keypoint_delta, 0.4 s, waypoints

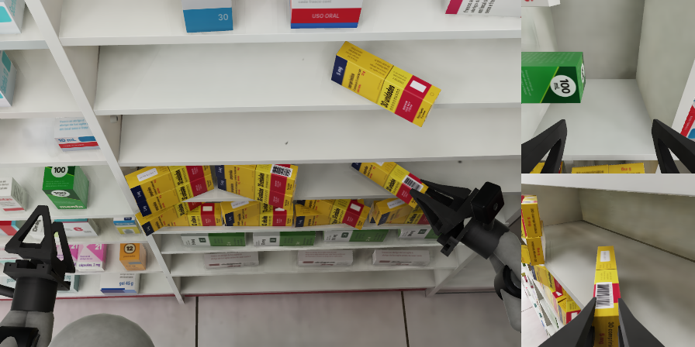R 241 907 367, -76 5 65, 65 -1 76, 17. L -309 899 314, 6 -1 100, 0 -100 -1, 70. Camera 810, 0 92 40, 100 0 0

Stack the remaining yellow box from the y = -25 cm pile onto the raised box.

R501496498504501504495501494 L500500500500504500500495500
